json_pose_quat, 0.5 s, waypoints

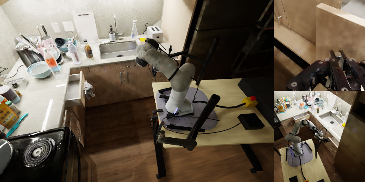R 658 -45 -90, 75 -40 -52, 61 13 78, 13. Camera -673 349 881, 70 -4 -72, -5 -100 0
{"arm": {"position": [0.658, -0.045, -0.090], "rotation": [0.460, 0.641, 0.593, 0.163], "gripper": 0.013}}

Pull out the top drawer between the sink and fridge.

{"arm": {"position": [0.548, -0.071, -0.083], "rotation": [0.455, 0.653, 0.605, 0.003], "gripper": 0.000}}
